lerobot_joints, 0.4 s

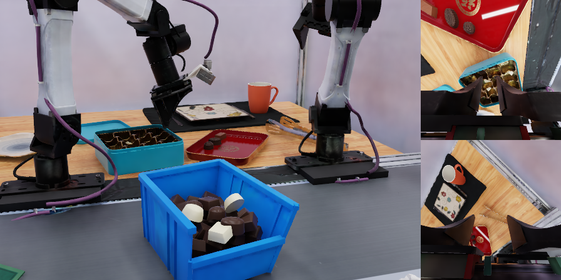R joints -17 65 73 -57 10 31, 266 -401 258, 56 -37 -74, -71 -67 -21, 84. L joints -53 94 68 -52 15 47, 174 43 94, -8 -32 -94, -98 20 2, 36. Camera -860 203 354, 93 -24 -29, -25 -97 0
{"right_j1.pos": -16.7, "right_j2.pos": 65.1, "right_j3.pos": 73.4, "right_j4.pos": -57.0, "right_j5.pos": 10.2, "right_j6.pos": 30.5, "right_grip.pos": 100, "left_j1.pos": -52.9, "left_j2.pos": 94.0, "left_j3.pos": 68.3, "left_j4.pos": -52.3, "left_j5.pos": 14.6, "left_j6.pos": 46.7, "left_grip.pos": 43}

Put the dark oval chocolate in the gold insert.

{"right_j1.pos": -16.7, "right_j2.pos": 65.1, "right_j3.pos": 73.4, "right_j4.pos": -57.0, "right_j5.pos": 10.2, "right_j6.pos": 30.5, "right_grip.pos": 100, "left_j1.pos": -56.6, "left_j2.pos": 109.2, "left_j3.pos": 85.1, "left_j4.pos": -55.1, "left_j5.pos": 17.7, "left_j6.pos": 56.3, "left_grip.pos": 41}
